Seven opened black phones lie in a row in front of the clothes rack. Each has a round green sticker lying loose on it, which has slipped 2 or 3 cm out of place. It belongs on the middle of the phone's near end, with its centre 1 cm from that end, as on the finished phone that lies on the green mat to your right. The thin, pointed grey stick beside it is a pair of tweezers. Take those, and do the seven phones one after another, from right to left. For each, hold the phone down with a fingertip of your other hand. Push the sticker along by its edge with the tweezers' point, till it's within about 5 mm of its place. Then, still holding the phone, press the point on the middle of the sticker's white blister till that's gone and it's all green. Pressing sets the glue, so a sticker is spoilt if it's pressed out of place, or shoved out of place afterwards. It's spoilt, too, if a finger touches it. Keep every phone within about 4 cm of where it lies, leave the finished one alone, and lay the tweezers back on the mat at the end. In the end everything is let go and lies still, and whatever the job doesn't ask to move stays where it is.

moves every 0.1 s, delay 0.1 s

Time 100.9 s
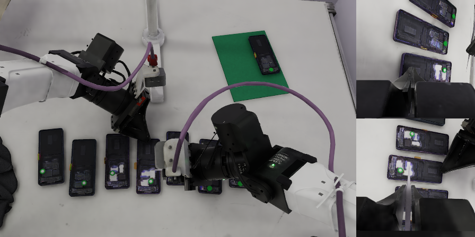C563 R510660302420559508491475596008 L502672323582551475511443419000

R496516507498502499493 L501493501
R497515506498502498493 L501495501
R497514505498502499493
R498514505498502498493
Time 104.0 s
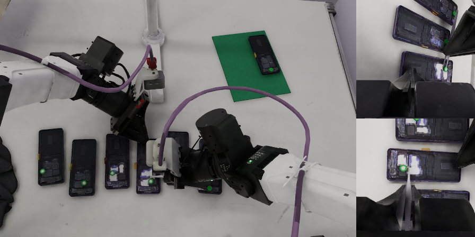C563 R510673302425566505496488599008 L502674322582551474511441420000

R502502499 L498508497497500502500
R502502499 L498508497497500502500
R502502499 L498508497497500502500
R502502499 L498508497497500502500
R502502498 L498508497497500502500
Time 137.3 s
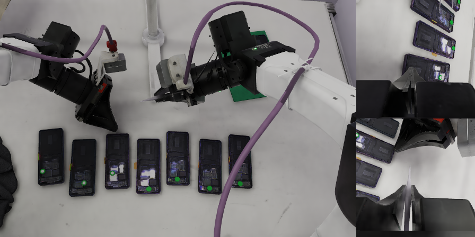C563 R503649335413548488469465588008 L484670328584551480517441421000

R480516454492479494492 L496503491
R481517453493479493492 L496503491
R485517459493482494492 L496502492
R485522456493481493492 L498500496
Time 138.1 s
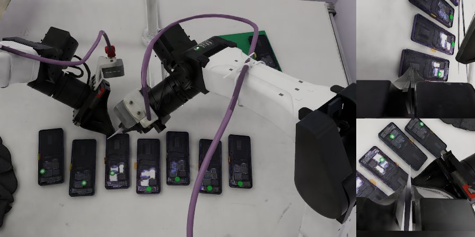C563 R488654318426554459436465569008 L483671326583551479517440422000

R503527475493491493492 L501497500
R505524479493493493492 L501497501
R506522481493496494492 L501497501
R507520483493497494492 L501497501
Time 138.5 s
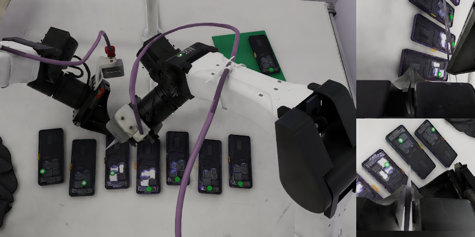C563 R485659314431556454430466563008 L483671326583551479517440422000

R508519484493498494493 L501497501
R509522483492498494492 L501497501
R509523483492499494492 L501497501
R510524483491499494493 L501497501
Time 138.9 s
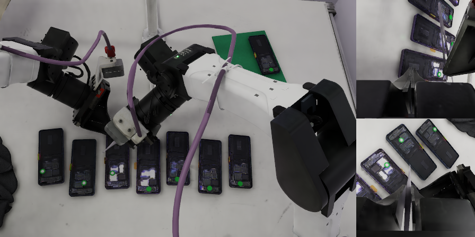C563 R485661314432557454429465562008 L483671326584550479516440422000

R511525482491499494493 L501498501
R512524481491499493493
R512522480490499493493
R512520481490499493492
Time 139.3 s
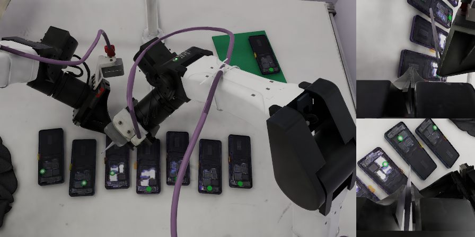C563 R484662315431557455430464561008 L483671326584550479516440422000

R512519480490499493493
R512519480490499493492
R512518481490499494493
R511516482491499494493
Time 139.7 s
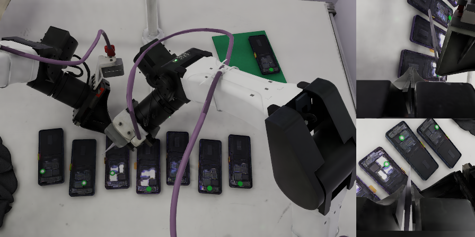C563 R485664314432557454429466562008 L483671326584550479516440422000

R508510486493499496492
R504503491496499498493
R501498495
R500497498
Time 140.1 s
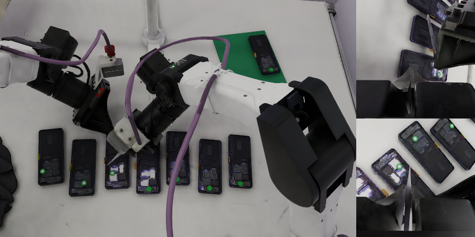C563 R487668311435558450427473563008 L483671326584550479516440422000

R500497499
R499497500
R499497500
R499497501
R499497501
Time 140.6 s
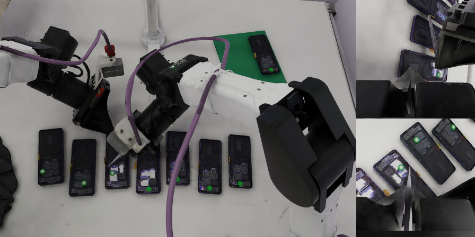C563 R487668310436557449427474563008 L483671326584550479516440422000

R499498501
R499498501
R499498501
R500498501
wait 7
R501504500499501499493 L499503499499500501500
R502509500498501498493 L498506498498500501500
R502509500498501498493 L499506498
R502511499497500498493 L498509497497500502500
R502513499497500497493 L498512496496500502500
R501515498496500497493 L498514496495500502500
R502516498496500496493 L498517495494500502500
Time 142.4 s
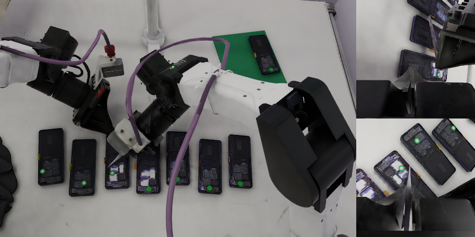C563 R487668310436557449427474563008 L483670326584550479516440422000

R502517498496500496493 L498520494493500502500
R502514499496500497493 L498519494493500502500
R501512499497500497493 L498518494494500502500
R501510499497500498493 L498516495494500502500
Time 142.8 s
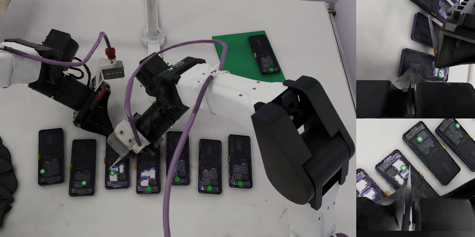C563 R488670309436557448426476563008 L483672325584550478517438423000

R500509499 L498515495495500502500
R500509500 L498515495495500502500
R500509500 L498513495495500502500
R500508500 L498513496496500502500
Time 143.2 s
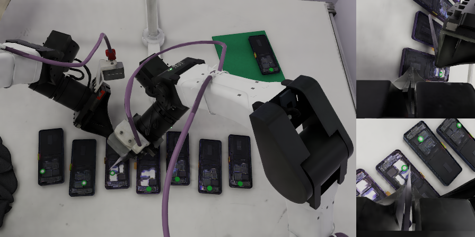C563 R488671309437557447426477564008 L483673325583550477517438424000

R500503501 L498513496496500502500
R500502502 L498511496496500502500
R501502502 L498508497497501502500
R501502502 L498508497
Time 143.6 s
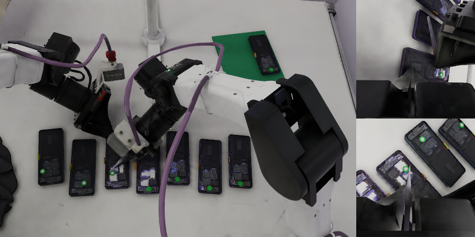C563 R488672309437555446426479564008 L483674325584549476517436425000

R501502502 L498508497
R501502502 L497508497
R501502502 L496507498
R501502502 L496507498
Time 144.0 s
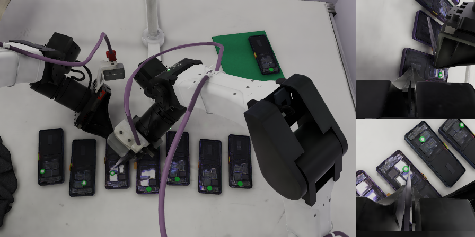C563 R488672309437555446426479564008 L483674325584548475516434427000

R501501502 L497507498
R501501502 L497507498
R501502502 L497507498
R501501502 L496507498
R502502499496504495493 L496507498
R504502497490508492493 L496507498
R505503495486511488493 L496507498
R506503494484513486493 L496507498
R507503492482514485493 L496507498
R508503491482515485493 L497507498
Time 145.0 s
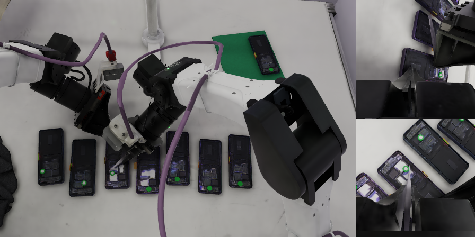C563 R488672309437556446430490571008 L483674325584548475516434427000

R508503490482514485493 L497507498
R508502490482514485493 L496507498
R509502490483513486493 L496507498
R508502490483513486493 L496507498
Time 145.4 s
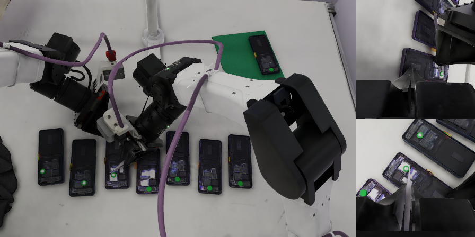C563 R489672308437556446439507579008 L483674325584548475516434427000

R508502490484512487493 L496507498
R508502490484511487493 L496507498
R507502490485510489493 L496507498
R507502490486509489493 L496507498
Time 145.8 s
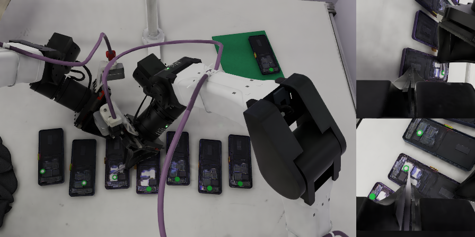C563 R489672307437556446448521583008 L483674325584548475516434427000

R507502491488508491493 L496507498
R506502491489507492493 L496507498
R506502492491505493493 L497507498
R505502493493504495493 L497507498
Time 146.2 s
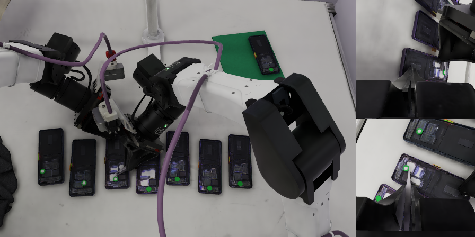C563 R490672306437556446454529584008 L483674325584548475516434427000

R505502493494503496493 L496507498
R505502494494502497493 L496507499
R504502494495502497493 L496507498
R504502494495502498493 L496507498
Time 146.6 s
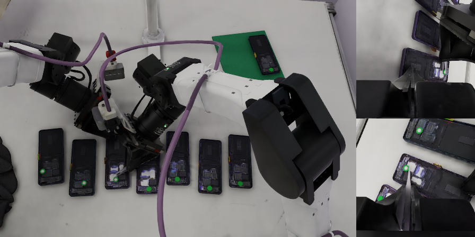C563 R490672306437556446457532584008 L483674325584548475516434427000

R504502495496501498493 L496507498
R504502495497501499493 L496507498
R503502496 L496507498
R503502497 L496507498
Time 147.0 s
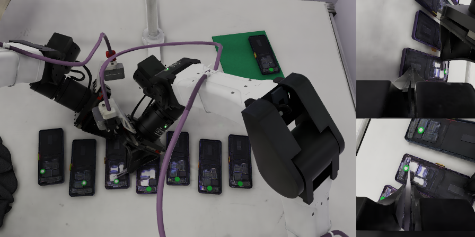C563 R490672305437556445458535584008 L483674325584548475516434427000

L496507498
L497507498
L497507498
L496507498
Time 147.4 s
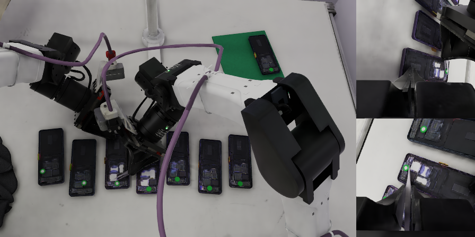C563 R491672304437554444459537583008 L483674325584548475516434427000

R499500503505496504493 L498504499500500502500
R497501504508493507493 L499501500500500500500
R497501505508493507493 L500501500
R497498505508494507493
R496495506507496506493
R496492506507497505493
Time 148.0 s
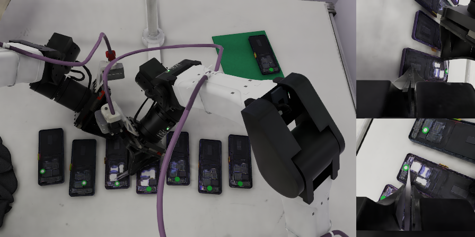C563 R491672304437554444454532583008 L483674325584548475516434427000

R495489506506498505493
R495489506506498505493
R496490506506498505493
R496490506506498504493
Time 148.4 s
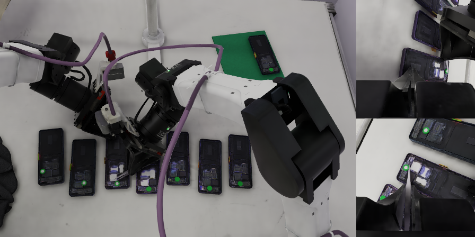C563 R491672304437554444453531582008 L483674325584548475516434427000

R496490506506499504493
R496490506506499504493
R496490506505499504493
R495490506505499504493
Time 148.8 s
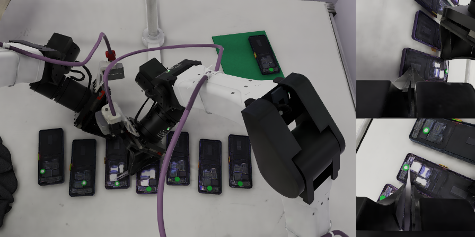C563 R491672304438554444452531582008 L483674325584548475516434427000

R495490506504499504493
R495491505503499504493
R495491504502500504493
R495492503501500503493
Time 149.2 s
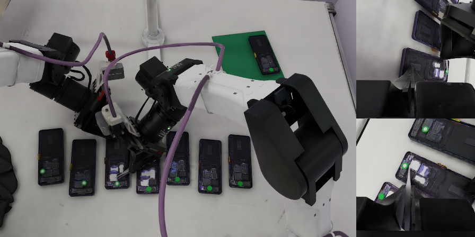C563 R491672305438556445451527583008 L483674325584548475516434427000

R495493503
R496495502
R496496501
R497497500
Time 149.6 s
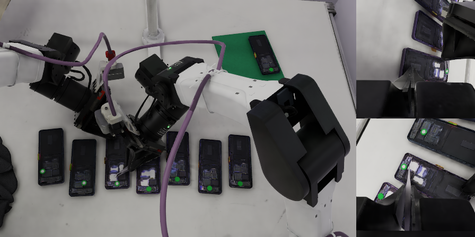C563 R491670306437556446451525583008 L483674325584548475516434427000

R498498499
R498499499
R498499499
hold
hold
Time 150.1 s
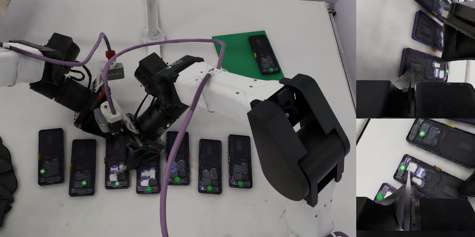C563 R490670306437556446450525583008 L483674325584548475516434427000

hold
hold
hold
hold
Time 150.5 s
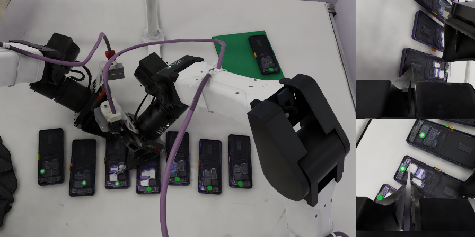C563 R490669306436555446450525583008 L483674325584548475516434427000

hold
R502502498495504496493
R503502496490508491493
R505502494486511488493
R506502493483513485493
R506503493482514484493
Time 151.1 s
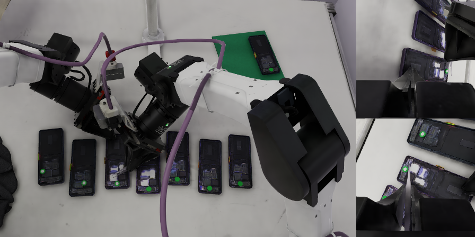C563 R490669305436555446458534584008 L483674325584548475516434427000

R506503493481515483493
R505504495485511487493
R505505497490507491493
R504506498494504494493
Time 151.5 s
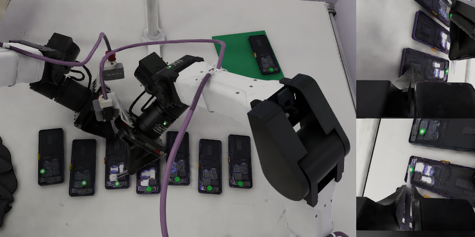C563 R491668304436555446473550582008 L483674325584548475516434427000

R504507498495502496493
R504508498496502496493
R504508499497501497493
R504507499497501497493
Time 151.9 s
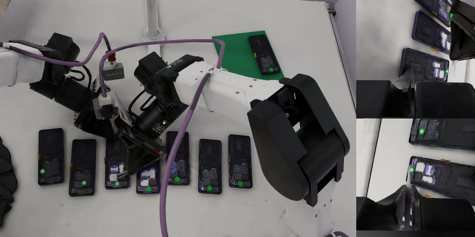C563 R491668304437555446475552582008 L483674325584548475516434427000

R504506499
R503503500
hold
hold
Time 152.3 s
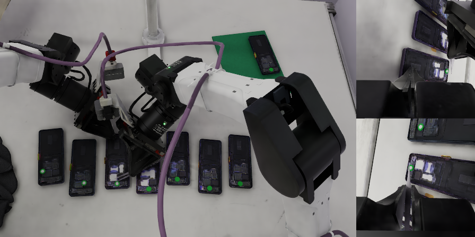C563 R491670304437555445477555580008 L483674325584548475516434427000

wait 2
R500503500
R501506499498500499493
R501506499
R501509498498500498493
R501508498498500498493
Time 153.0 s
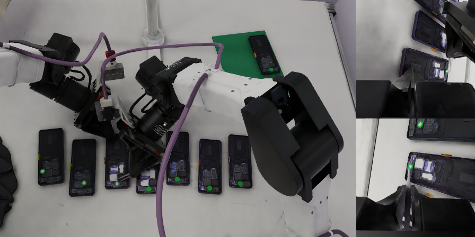C563 R492671303438555444478557579008 L483674325584548475516434427000

R501505499
R501505499
R501505500
R501505500
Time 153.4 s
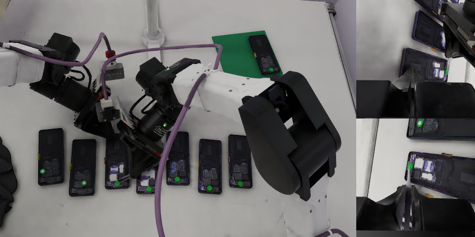C563 R492672303438554443478558579008 L483674325584548475516434427000

R501505500
R501505500
R501505500
R501505500
R501504500
R501504500
R501504500
R501504500
R501504500
R501504500
R502504500
R502504500
R502503499
R501503499
R501503499
R501503499
R501503500
R502502500
R502502500
R501502500
R501502499
R501502500
R497485500501500504493 L500492503503500500500
R493468500502500508493 L501482506506500499500
R493469500502500508493 L501479506507500499500
R493470500502500508493 L501476507508500499500
R493471501502500508493 L501474507509500498500
R493471501502500508493 L502471508510500498500
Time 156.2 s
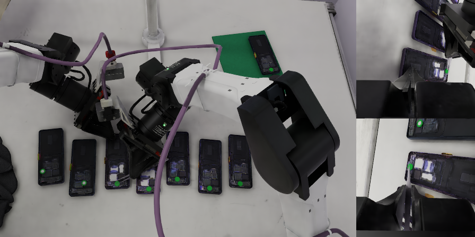C563 R492672303438554443479559578008 L483674325584548475516434427000

R493471501502500508493 L502468508510500497500
R493472500502500508493 L504466508510500496500
R493474500501500508493 L505466507508500495500
R494481499500500506493 L506466506507500494500
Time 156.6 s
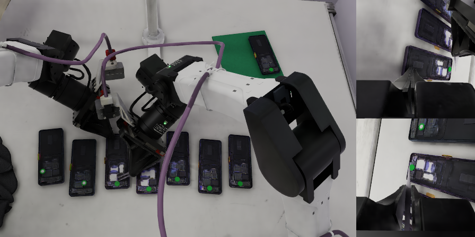C563 R492668304437554445478555580008 L482674326582552477518438424000

R496490498498500505493 L506467505506500493500
R497497498497500503493 L507467505506500493500
R497499498498500502493 L507467505506500493500
R498500499 L507467504506500493500
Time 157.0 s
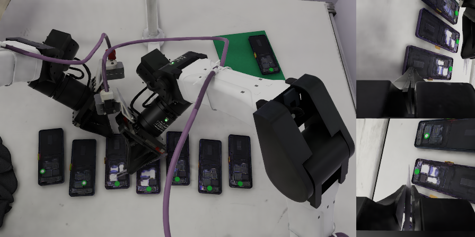C563 R491664303434551445475554580008 L482674326582552477518439423000

R499502500 L507468504505499493500
R500502501 L506474503503500494500
R500503501 L505483501501500495500
R500503501 L504494499498500497500
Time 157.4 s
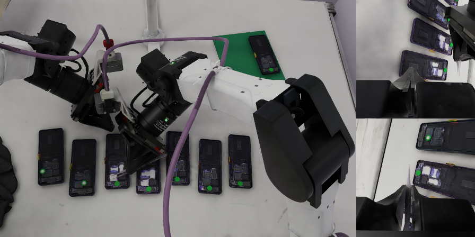C563 R490664303434550444475555580008 L483667327584551481516443419000

R500503501 L502499499
R500503501
R500503501
R500503501
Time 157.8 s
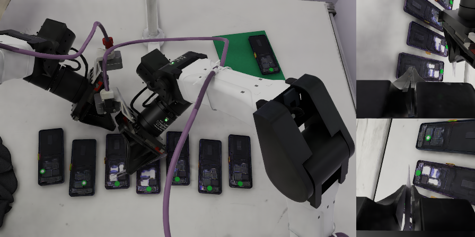C563 R490664303434550444475555580008 L483666327585549480514442420000

R500503500 L500502501
R500502500 L500502501
R500502500 L500503500
R501502500 L500503500
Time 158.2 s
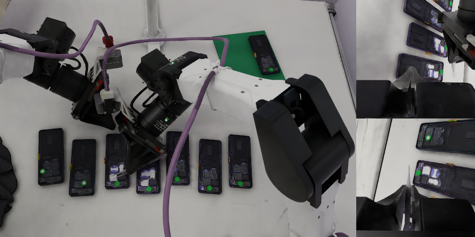C563 R490664303434550444475555580008 L484665327585548480514442420000

R501502500 L500504499
R501502500 L500504499
L500504499
L500504499
L500503500
L500503500
L500502500
hold
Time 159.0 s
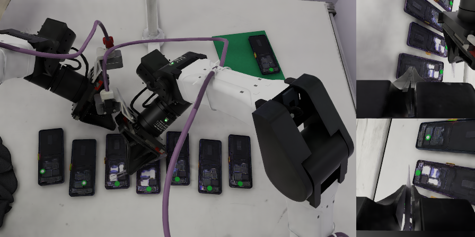C563 R490664303434550444475555579008 L484666327585548480514441420000

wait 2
R499489501503500502493
R498477503506500504493
R495472503510501506493 L494506498
R493468503514502508493 L488512495500500502500
R489470503518504510493 L477511493503501503500
R488479500520505509493 L467511489506502505500
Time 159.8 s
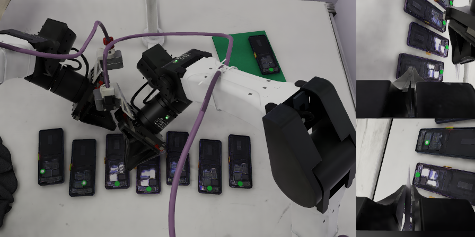C563 R489660304431551448473548583008 L484666327585548480514442420000

R485489500520507508493 L458509487509502506500
R482494502521508508493 L454505486511502507500
R481494506522509509493 L461500488512503506500
R479492509524510510493 L468497490512504505500
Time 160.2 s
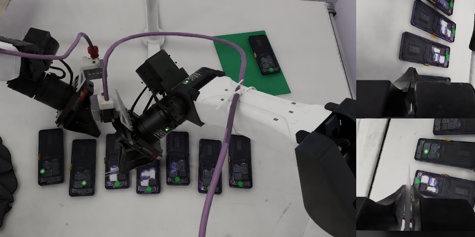C563 R487658301427554459474533591008 L474670324583552481516445418000

R478489511525510511493 L478500491508504504500
R478488511525510512493 L485505490503503504500
R477487512525511512493 L489504491502502503500
R478486512525511513493 L491503492501501503500
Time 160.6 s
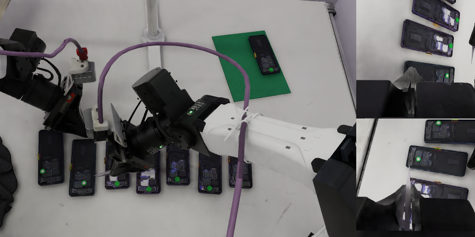C563 R483659300422556473477513596008 L469669324582554483515451414000

R477485513525512513493 L491503492
R478484513525512514493 L491502493
R480485514522511512493 L491502493
R483487514519510511493 L491502493
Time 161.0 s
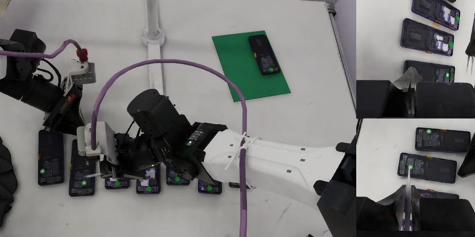C563 R478661299418555488482494598008 L469670323582555482514451414000

R488494514513508507493 L492500494
R493501512508507505493 L495498497
R496504509504506503493 L498496500
R499510507502505501493 L500497500
